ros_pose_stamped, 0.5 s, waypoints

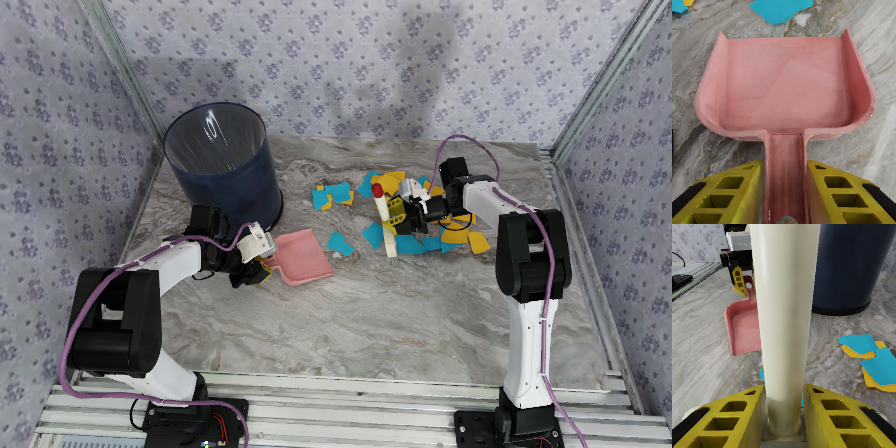R 425 -69 104, -10 95 -28, 99 10 0, 23. L 317 210 47, 29 -58 -76, -89 -46 1, 25. Camera -105 16 884, 55 3 -84, 5 -100 -1
right_pose: {position: {x: 0.4245, y: -0.0692, z: 0.1037}, orientation: {x: -0.537, y: -0.593, z: -0.401, w: 0.446}}
right_gripper: {position: 0.0234}
left_pose: {position: {x: 0.3173, y: 0.2101, z: 0.0467}, orientation: {x: 0.801, y: -0.487, z: 0.295, w: 0.184}}
left_gripper: {position: 0.0248}

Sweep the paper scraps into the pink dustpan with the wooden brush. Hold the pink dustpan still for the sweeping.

right_pose: {position: {x: 0.4039, y: -0.0209, z: 0.0990}, orientation: {x: -0.504, y: -0.630, z: -0.361, w: 0.468}}
right_gripper: {position: 0.0000}
left_pose: {position: {x: 0.3143, y: 0.2125, z: 0.0415}, orientation: {x: 0.805, y: -0.487, z: 0.287, w: 0.180}}
left_gripper: {position: 0.0000}
